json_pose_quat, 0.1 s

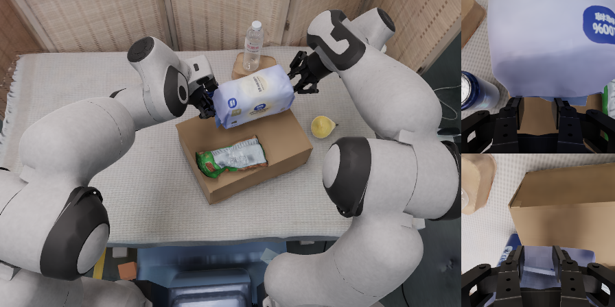R 606 -256 220, 5 53 -84, -95 -23 -20, 30. L 526 -15 223, 11 -42 -90, -96 -27 1, 30. Camera -17 -47 1121, 40 -2 -92, -2 -100 2
{"right": {"position": [0.606, -0.256, 0.220], "rotation": [0.238, -0.769, 0.575, 0.146], "gripper": 0.030}, "left": {"position": [0.526, -0.015, 0.223], "rotation": [0.138, 0.780, -0.586, 0.172], "gripper": 0.030}}

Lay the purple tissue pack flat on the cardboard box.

{"right": {"position": [0.616, -0.241, 0.197], "rotation": [0.234, -0.781, 0.554, 0.169]}, "left": {"position": [0.550, -0.054, 0.201], "rotation": [0.147, 0.777, -0.586, 0.179]}}
